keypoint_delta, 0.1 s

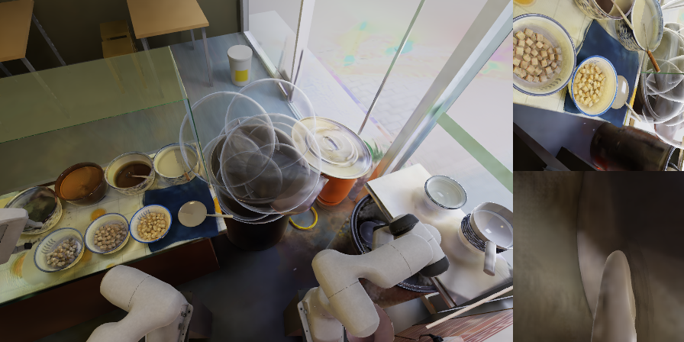R 588 1488 453, -51 81 27, 74 58 -34, 30. L -685 806 300, 58 74 34, 57 -67 49, 76. Camera 1219, 1 83 56, 100 -1 0

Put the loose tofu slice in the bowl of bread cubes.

R502505499496497500502503497 L500500500502497502497503498
